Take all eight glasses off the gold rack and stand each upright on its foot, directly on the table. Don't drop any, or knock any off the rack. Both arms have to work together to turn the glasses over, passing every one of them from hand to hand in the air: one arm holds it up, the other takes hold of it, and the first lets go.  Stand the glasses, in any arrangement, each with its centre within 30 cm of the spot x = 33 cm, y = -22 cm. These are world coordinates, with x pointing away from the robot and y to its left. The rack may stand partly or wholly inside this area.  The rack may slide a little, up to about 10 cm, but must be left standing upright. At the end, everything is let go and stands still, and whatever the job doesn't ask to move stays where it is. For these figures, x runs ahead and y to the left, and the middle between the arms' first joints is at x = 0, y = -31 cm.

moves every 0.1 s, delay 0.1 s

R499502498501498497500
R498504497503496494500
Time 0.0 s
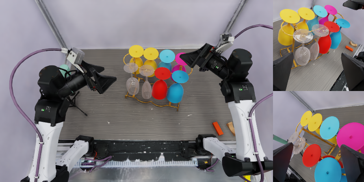C560 R549633370443511582568562539087 L469629347577506564563470428088

R497507494506493489500
R495509491508490485500
R494512488510487481500
R493514486511486478500
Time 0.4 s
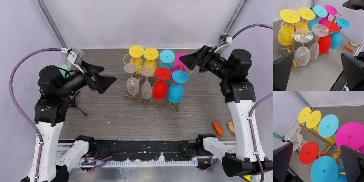C560 R548636369440513579571553546087 L469629347577506564563470428088

R493516484512484477500
R492516483514483476500
R492514483514482477500
R492513483514482479500
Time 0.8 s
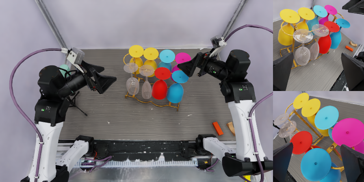C560 R548641366434519572574533559087 L469629347577506564563470428088

R492509485511485484500
R492507486510486487500
R492506487509488488500
R492505487509488489500
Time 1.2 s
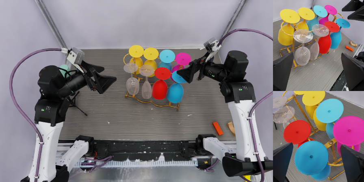C560 R547644364429523567571517569087 L469629347577506564563470428088

R492503488508490491500
R492503488507490492500
R492504488507490492500
R493503489506491494500
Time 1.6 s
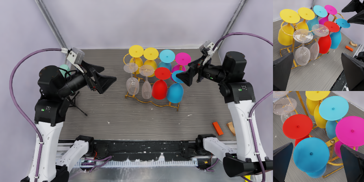C560 R546646362427526563567508574087 L469629347577506564563470428088

R494501491505492496500
R495500492503494498500
R495500493502495499500
R495500493501496499500
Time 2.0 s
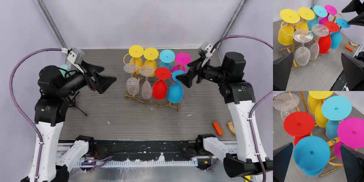C560 R545646361426526562565503576087 L469629347577506564563470428088

R495500494501496499500
R496500494501496500500
R497499496
R499499498
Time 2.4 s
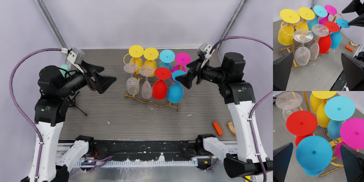C560 R544646360424526560562502578087 L469629347577506564563470428088

hold
hold
R501502501
R501502502
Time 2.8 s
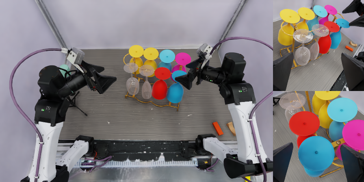C560 R544646359423526559561502579087 L469629347577506564563470428088

R501502502
R501501502
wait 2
R499508502497500500500
R498514503495500499500
R498518503494500499500
R498517504494500499500
R498515503495500499500
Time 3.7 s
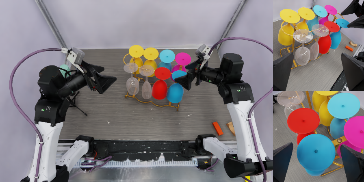C560 R544650360423528557561505579087 L469629347577506564563470428088

R498513503495500499500
R498512503495500499500
R498512503495500499500
R498511503496500499500
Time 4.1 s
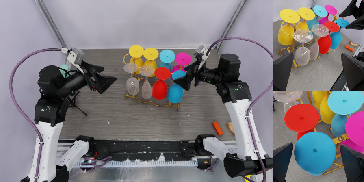C560 R544653360423530556561507579087 L469629347577506564563470428088

R498507500
R498503498499500500500
R498501498
R499501499
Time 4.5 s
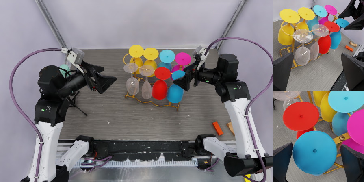C560 R543654360423532555560509579087 L469629347577506564563470428088

hold
R499498499
R499498499
hold
hold
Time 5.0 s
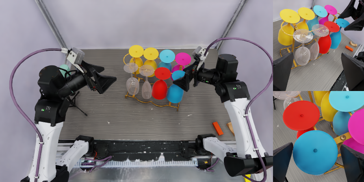C560 R543655360423532555560509579087 L469629347577506564563470428088

hold
hold
hold
hold
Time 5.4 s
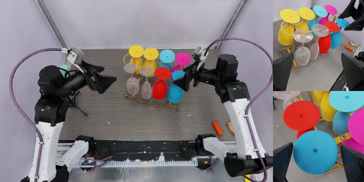C560 R543654360423532555561509579087 L469629347577506564563470428088

hold
R500499500500500500460
R500499500500499500460
R500499500500499500460
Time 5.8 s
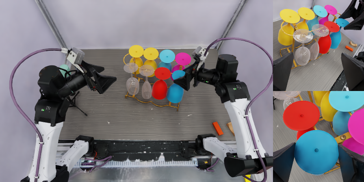C560 R543654360423532556561509579075 L469629347577506564563470428088

R500499500500499500460
R500499500500499500460
hold
hold
hold
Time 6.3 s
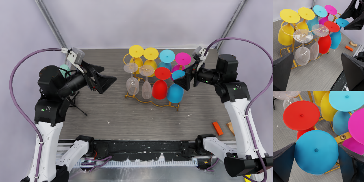C560 R543654360423532555561509579075 L469629347577506564563470428088

R497487500504498500490
R494475499507497501490
R494476494508497501490
R494485489507497501490
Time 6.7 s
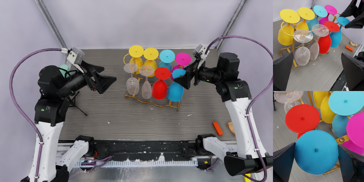C560 R543649360423529556560506580075 L469629347577506564563470428088

R495496488504497500490
R496498487504498500490
R497500488503498500490
R497502489502498500490
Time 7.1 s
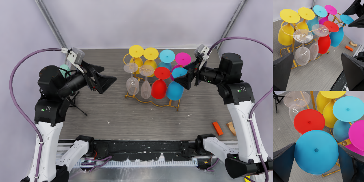C560 R542647357421527556558503581075 L469629347577506564563470428088

R498503493
R497504493
R496506493500498500490
R496506494
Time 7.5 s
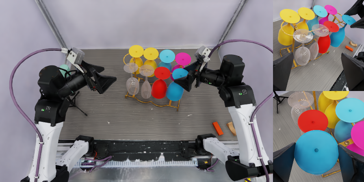C560 R541646355421526555557502582075 L469629347577506564563470428088

R497506495
R498505497
R499505498
R499506499
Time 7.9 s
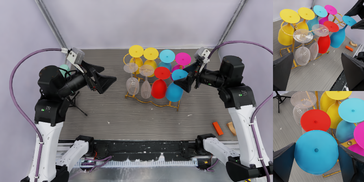C560 R541646354420526555557502582075 L469629347577506564563470428088

R499506498
R499504499
hold
hold
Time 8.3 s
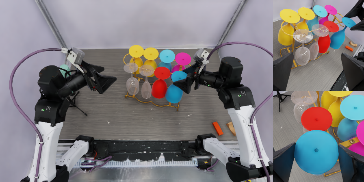C560 R540648354420526554556503582075 L469629347577506564563470428088

hold
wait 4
R500498497502500500490 L502499504504501500460
R499497493503499500490 L503499509508502500460
R498495486505498500490 L505498515514504500470
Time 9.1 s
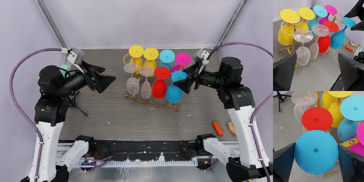C560 R540648353420526554556502583075 L469630348577506564563470428049

R497493482505497501490 L507494518519506500500
R497493477501498503490 L508488520526507501500
R497494475496500506490 L508484522530508501500
R491494478489501509490 L508483523533508502500
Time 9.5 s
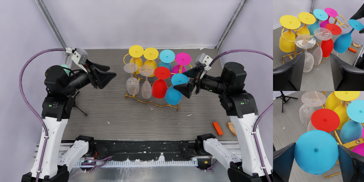C560 R539644346418521553554499584075 L472631353580497560558480421047

R486496481483501511490 L508482523534508502500
R481495488478502511490 L509481520536508503500
R480491493475504511490 L508481518537508503500
R479487500473505510490 L508481514538507503500
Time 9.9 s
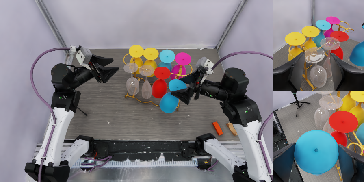C560 R533642338414519546549515586075 L475630361585485550551502414047

R478485503471505510490 L508481512538507503500
R479487505469505510490 L509482508538507503500
R479490506468505510490 L510483506537506504500
R481489507468505510490 L512482500538506503500
